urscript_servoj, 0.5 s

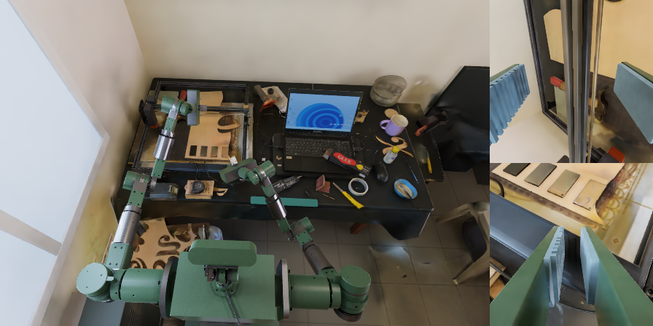R joints 146 -104 -115 -89 13 97 8, 563 28 100, 62 36 -70, 50 -86 0, 13. L joints 3 91 113 43 -16 -83 -106, 829 199 205, 71 -1 -71, -71 0 -71, 68. Camera -133 -45 1214, 54 0 -84, 3 -100 2
servoj([2.5435, -1.8141, -2.0079, -1.5459, 0.2261, 1.6997, 0.1427]) # right
rq_move(216) # right
servoj([0.0499, 1.5822, 1.9791, 0.7506, -0.2707, -1.4495, -1.8513]) # left
rq_move(53) # left

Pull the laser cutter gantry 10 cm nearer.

servoj([2.5459, -1.7980, -2.0309, -1.5503, 0.2411, 1.6795, 0.1628]) # right
rq_move(218) # right
servoj([0.0498, 1.5794, 1.9790, 0.7503, -0.2703, -1.4507, -1.8505]) # left
rq_move(56) # left
